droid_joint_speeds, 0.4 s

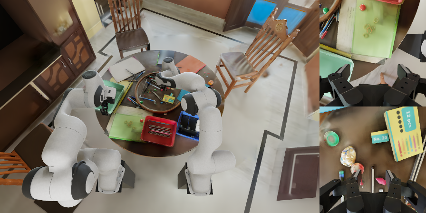R joints 9 46 13 -84 -12 129 107, 683 -75 71, 0 0 -100, -80 60 0, 45. L joints 0 -40 1 -153 -1 112 46, 330 308 309, -1 -3 -100, -100 -2 1, 85. Camera -191 -30 1257, 50 1 -87, 2 -100 1

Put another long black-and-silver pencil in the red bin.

[-0.01, 0.00, 0.01, 0.00, -0.01, 0.00, 0.00, 0.47, 0.00, 0.00, 0.00, 0.00, 0.00, 0.00, 0.00, 0.00]
